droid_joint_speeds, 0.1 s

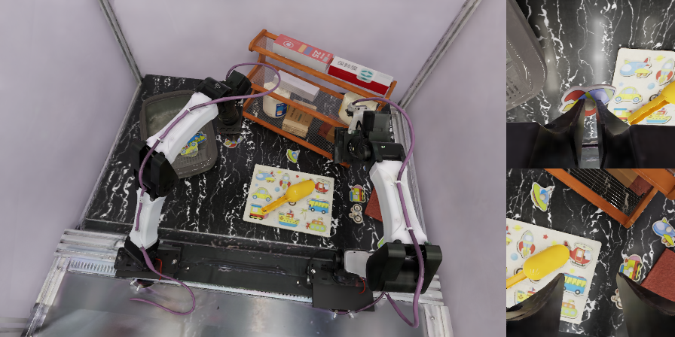R joints 0 73 68 -45 -6 -6, 320 -289 213, 63 11 -77, 15 -99 -2, 53. L joints -33 124 126 -75 -5 -30, 382 61 184, 32 -9 -94, -4 -100 8, 12. Camera -165 -34 975, 48 3 -88, 6 -100 1

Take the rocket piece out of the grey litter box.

[0.00, 0.00, 0.00, 0.00, 0.00, 0.00, 0.39, 0.01, 0.19, -0.52, 0.41, 0.00, -0.01, 1.00]
